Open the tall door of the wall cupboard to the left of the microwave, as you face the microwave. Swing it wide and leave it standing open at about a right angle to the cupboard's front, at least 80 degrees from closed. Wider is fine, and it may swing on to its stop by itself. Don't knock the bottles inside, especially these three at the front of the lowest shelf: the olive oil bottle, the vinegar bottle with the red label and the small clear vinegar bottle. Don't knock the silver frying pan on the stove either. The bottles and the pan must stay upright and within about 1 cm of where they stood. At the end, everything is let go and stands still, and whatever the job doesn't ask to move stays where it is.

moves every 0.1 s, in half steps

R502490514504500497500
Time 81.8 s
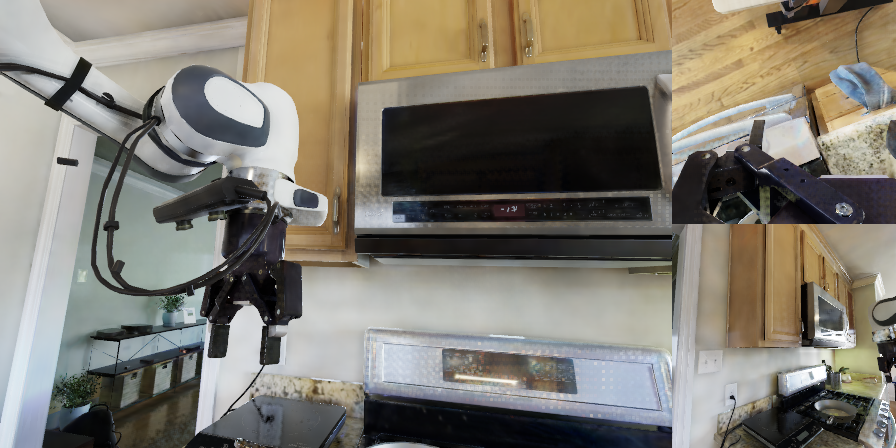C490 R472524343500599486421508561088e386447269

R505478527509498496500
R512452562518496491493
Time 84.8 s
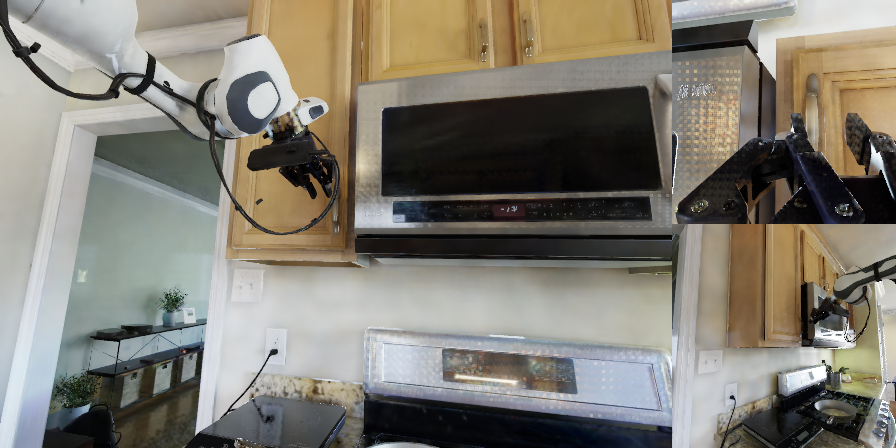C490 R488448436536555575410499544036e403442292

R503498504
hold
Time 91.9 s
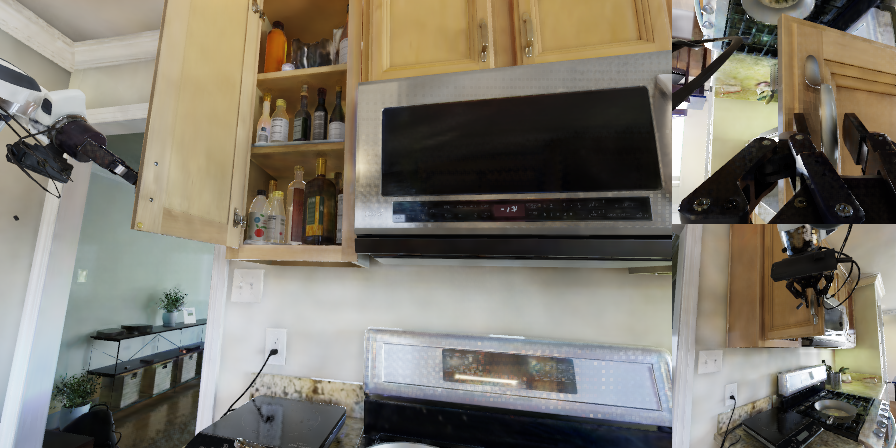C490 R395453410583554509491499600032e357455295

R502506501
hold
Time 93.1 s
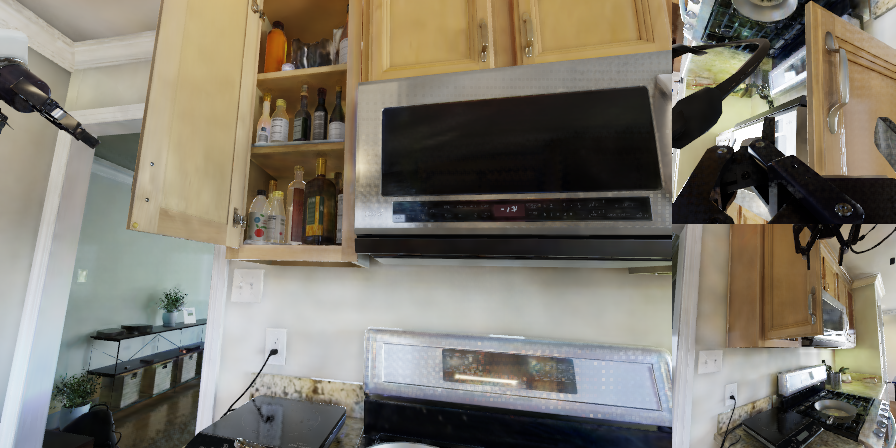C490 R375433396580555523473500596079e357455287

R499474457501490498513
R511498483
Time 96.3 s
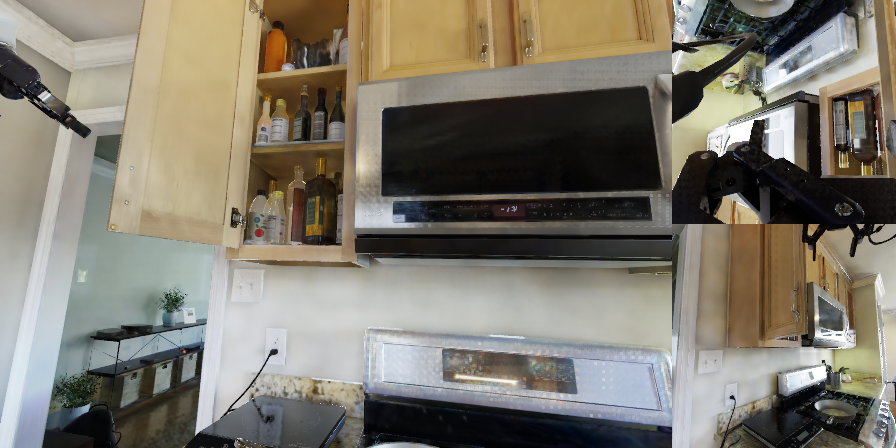C490 R375431392580554525470499595088e357456282

done
